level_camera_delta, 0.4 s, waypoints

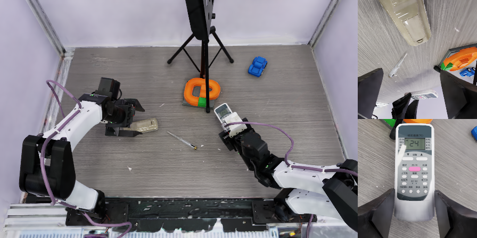R 170 877 453, -28 32 90, 84 -36 39, 54. L -169 863 479, 25 93 28, 8 -31 95, 79. Camera 958, -2 87 49, 100 3 0

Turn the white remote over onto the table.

R477467505534474484480 L533483496531532474501
